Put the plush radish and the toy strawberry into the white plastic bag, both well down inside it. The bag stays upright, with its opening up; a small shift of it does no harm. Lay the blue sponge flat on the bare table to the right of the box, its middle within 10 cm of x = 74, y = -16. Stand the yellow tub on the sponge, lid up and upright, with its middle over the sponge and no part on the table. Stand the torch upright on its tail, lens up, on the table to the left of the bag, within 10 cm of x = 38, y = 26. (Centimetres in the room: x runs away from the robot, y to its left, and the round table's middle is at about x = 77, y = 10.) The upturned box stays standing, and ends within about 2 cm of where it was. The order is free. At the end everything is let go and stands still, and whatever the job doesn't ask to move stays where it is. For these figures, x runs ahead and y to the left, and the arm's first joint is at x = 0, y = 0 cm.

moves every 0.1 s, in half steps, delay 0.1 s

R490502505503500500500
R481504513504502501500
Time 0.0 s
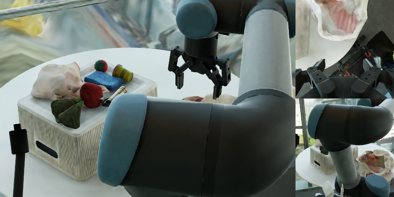C533 R531648487501600502587500451085

R453510531512502502500
R429518547517504501500
R392526569526506504500
R364534587533510504500
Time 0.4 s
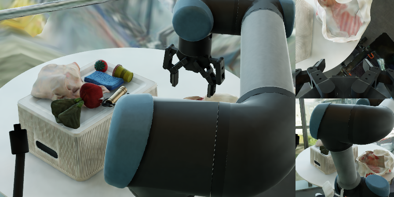C533 R527649491501600507587503450085

R342538600537512505500
R327542608540514505500
R321544613543514505500
R318544613543516505500
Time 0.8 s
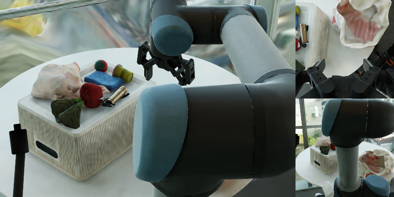C533 R510652503500598522584512448085

R315546613544516503500
R315546613544518503500
R315544613543518502500
R316542612543520502500
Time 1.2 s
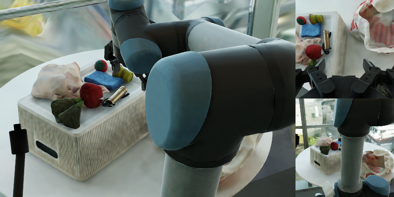C533 R488657517501592540580523445085

R333538602540518502500
R347536594536518501500
R381528572527514502500
R409524554521512502500
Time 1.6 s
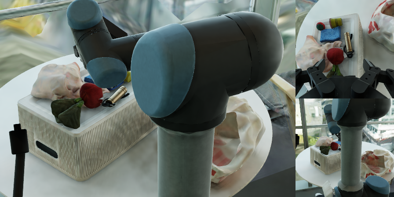C533 R466661532505583556575534444085

R442516535514508502500
R465512520507504501500
R481508510
R490506505
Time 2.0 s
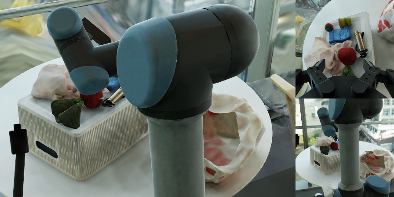C533 R460663536506580560573537443085

R496504502
R497504500
hold
hold
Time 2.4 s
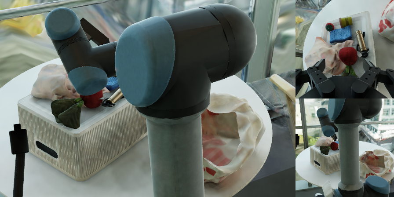C533 R459663536506580560573537443085

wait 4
R503510505
R504520511
R505548525
R509576539
R511596549
R512608554500498500500
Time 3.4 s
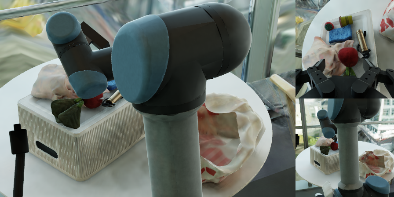C533 R459669540506580560573538444085

R510600550
R509588545
R508568533
R506552524
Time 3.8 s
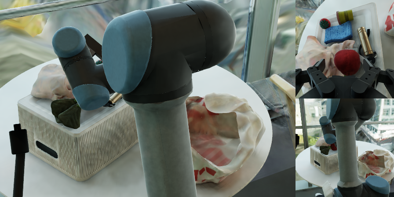C533 R460679545505579561574538444085

R506536515
R504524508
R505514504
R504510501
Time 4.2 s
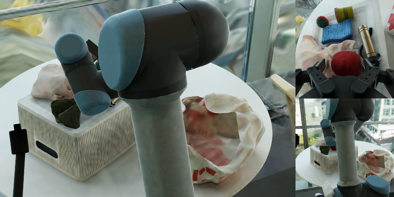C533 R460684547505579561574538444085

R503506500500500500460
R503504500500500500460
R501502498500500500460
hold
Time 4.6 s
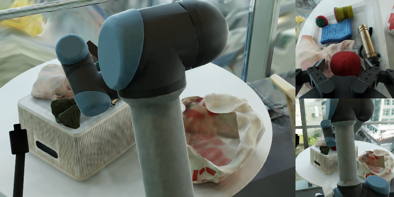C533 R460685548505579561574538444081

R501500498500500500460
R501500498500500500460
R500500500500500500460
R500498500500500500460
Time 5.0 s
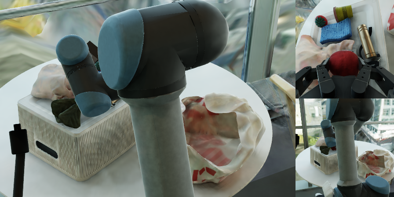C533 R461685547505579561574538444060

R500498500500500500460
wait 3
R500484500
R500472500
R500442500496498499490
R499414502492496501490
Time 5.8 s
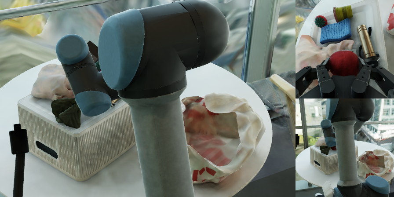C533 R461684547505580560574537444060

R518406497486494501490
R539406491482492503490
R586424479473488504490
R629444468468486504490
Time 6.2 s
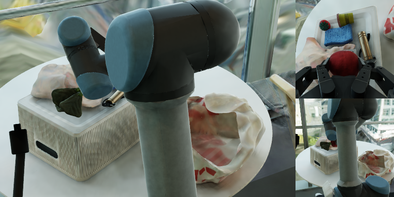C533 R464674546504584554576533444060

R665460459462486505490
R690472451458486506490
R703484446455486507490
R711490443455486507490
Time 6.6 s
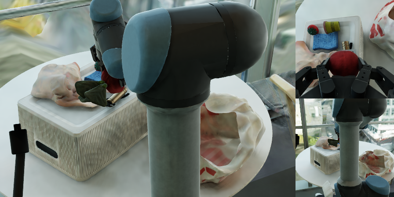C533 R481670543500591542578526443060

R712498441454488505490
R715504441454488505490
R715512441454490505490
R715518441454490505490
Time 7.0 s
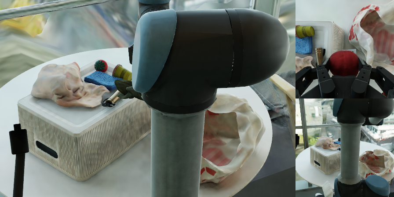C533 R507669536497597523581517443060

R712524441454492505490
R711526443454492505490
R692540450461494503490
R672556457467494501490
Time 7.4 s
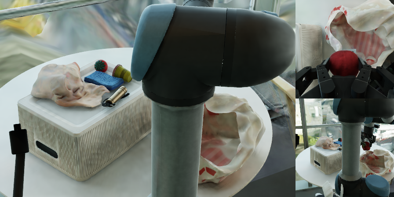C533 R536673528494600501583506444060

R628592472481496497490
R592624484494498495490
R558650502512500486490
R537666515525500479490
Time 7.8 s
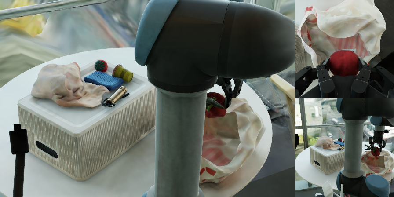C533 R550684525495600494584501445060

R527660536544500469490
R521650552559500461490
R519632561570500454490
R517616567573500451490
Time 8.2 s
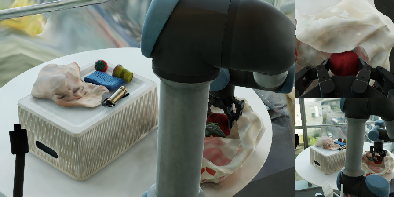C533 R554704530508599513584500445060

R515598560567500455490
R512588554559500461490
R509570542547500469490
R507556529535500477490
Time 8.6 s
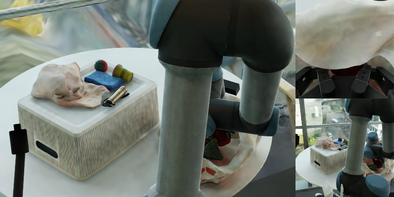C533 R556716538525589538584500446060

R503536518523500485518
R501522508512500492518
R499512504507500495518
R499508502504500498518
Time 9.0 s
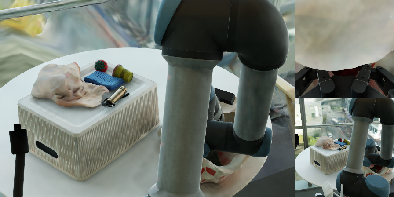C533 R557720540530583546584500445060

R499504502501500498518
R498504499500500500506
hold
hold
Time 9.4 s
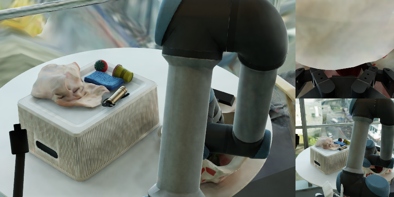C533 R557720540531583547584500446078

hold
R497490495
R495478488497500503500
R486446467490498505500
R479414451485498511500
R470380430478496513500
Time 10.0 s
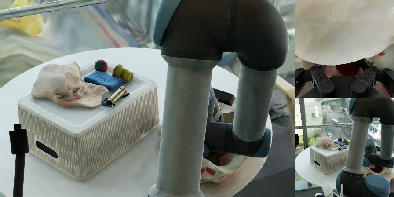C533 R555717538529585545584500446078

R463354417475494518500
R459338405472494518500
R457328399470494519500
R463322411473492516500
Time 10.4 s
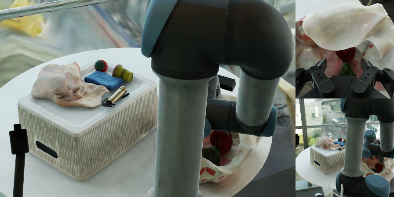C533 R552703529523590537585500447078

R468320426477490515500
R464340465483486511500
R457362501488484508500
R425396549492480506500
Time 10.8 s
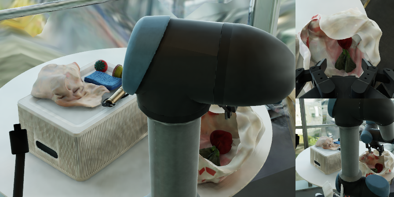C533 R547683521516595527587500451078

R392426587493476505500
R362450617495474503495
R342468634495472503495
R330480645493470502493
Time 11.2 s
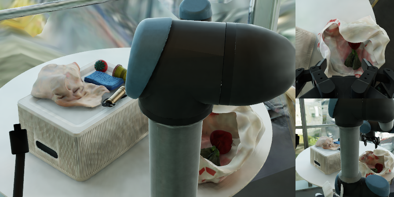C533 R534673531511596525592500461078

R325486648493470502490
R321488650493470502494
R320490651493470502500
R320490651493472502500
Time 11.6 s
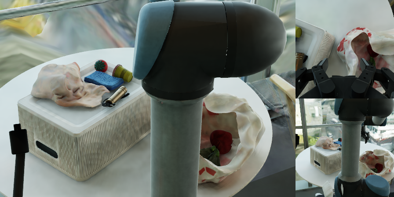C533 R516672546507597524596500471071

R320492651493472502500
R320492651493472502500
R320492651493472502500
R321492650493470502496
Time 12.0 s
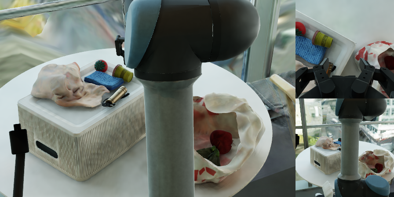C533 R494671565504598521598500482070

R321494650493470502500
R344514632493474502495
R366534615494478500490
R406548583496484502500
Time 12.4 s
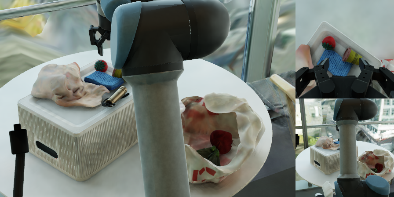C533 R474672583501598519600500494067

R439554556497490500500
R466542534
R483528520500498500504
R491514511500498500505
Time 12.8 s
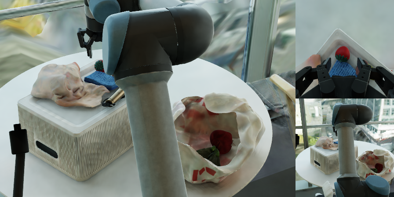C533 R464678591500599517600500499060

R496504507502500501505
R499498504502500501505
R500496503
R500496503
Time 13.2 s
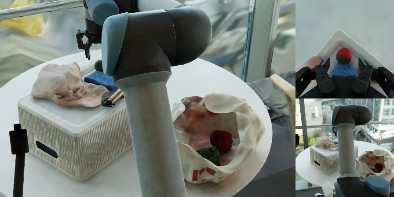C533 R464679591500599517600500499065

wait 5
R500512503
R499528504
R499546507
R501566508
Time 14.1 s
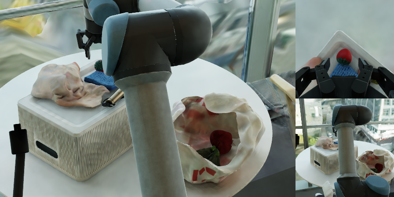C533 R464680592500598518600500499064

R499566507
R500562506
R500546503
R500532500
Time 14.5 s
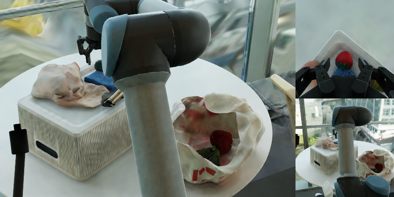C533 R464686593500598518600500499064

R501522498498500499460
R501516498498500499460
R501512498498500499460
R501506498
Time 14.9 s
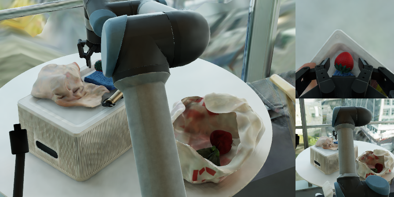C533 R464689593500598518600500499056

R498502499498500499460
R498500499500500500460
R498498499500500500460
R498498499500500500460
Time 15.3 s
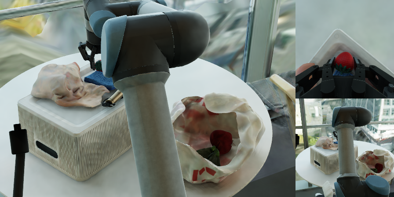C533 R464689593500598518600500499040

R498486499500500500460
R498472499
R498434499500496500490
R500396500504494501490
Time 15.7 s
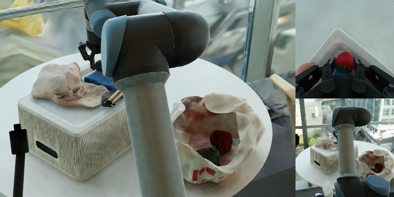C533 R464689593500599517600500499040

R509374492507488501490
R519364484512486502490
R551390452514482502490
R580418424517480501490
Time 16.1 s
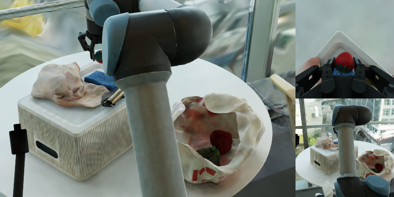C533 R465678592500598519600500503040

R612452393519478503490
R635474371519476503490
R648490356520474504490
R656498349520474504490
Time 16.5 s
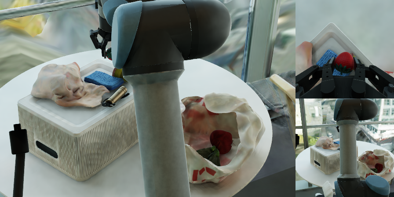C533 R477672581497597525599500512040

R657504345520474504490
R659506343520474504490
R660508342520474504490
R660510342519474506490
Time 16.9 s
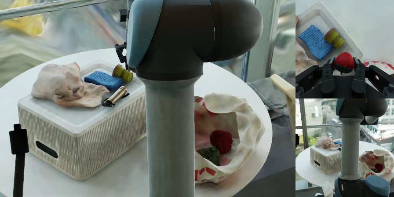C533 R496674563492595531597500523040

R660510342520474507490
R659510343520474507490
R657510342520474507490
R656512344520474507490
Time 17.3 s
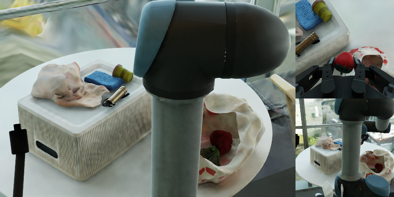C533 R516676544486592536594501534040

R648516353519476506490
R640522362518478507490
R608550397515482504490
R579576428512486505490
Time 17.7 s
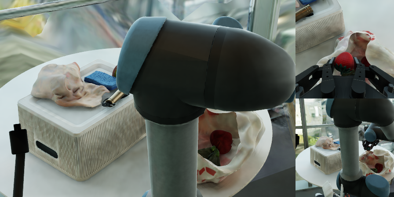C533 R535679526480589541590501543040

R540610471510490503490
R512636505507494501490
R491646529504496501490
R478652544
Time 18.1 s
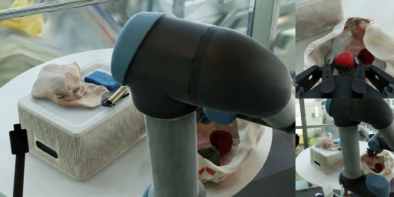C533 R541691521476587543588501547040

R470646554
R467640558
R467630558
R467622558
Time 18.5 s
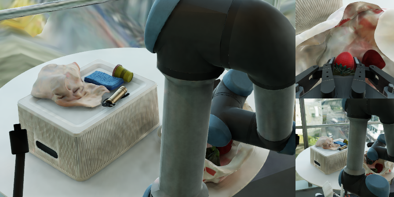C533 R539709527476587543588501548040

R473598551
R478578544
R487548531503500500519
R492526522503500500519
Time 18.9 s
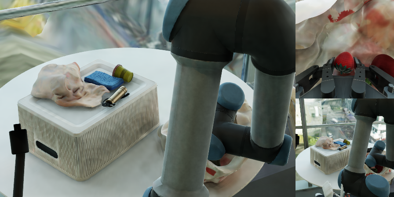C533 R535724533476587543588501548040

R497510516503500500519
R499502510501500498519
R501498508501500498519
R501496508501500498506
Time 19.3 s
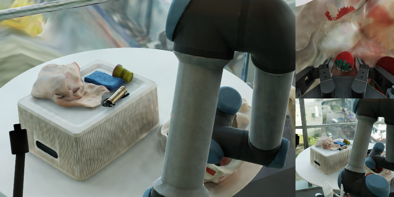C533 R534726534476587543588501548056

R502494507
R500496506
R500496503
hold
